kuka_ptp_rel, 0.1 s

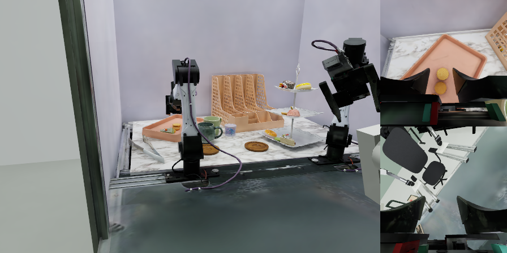R joints 140 61 62 -21 -5 27, -282 -91 297, -76 56 -34, 65 61 -45, 88. L joints -3 111 65 25 3 1, 545 277 101, 93 -9 -36, -10 -100 0, 63. Camera -875 492 478, 93 -19 -30, -20 -98 0

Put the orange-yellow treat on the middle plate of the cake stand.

L: PTP_REL {A1 -0.06, A2 1.06, A3 -0.74, A4 1.90, A5 -0.07, A6 -0.02}
L: GRIP(64.2)
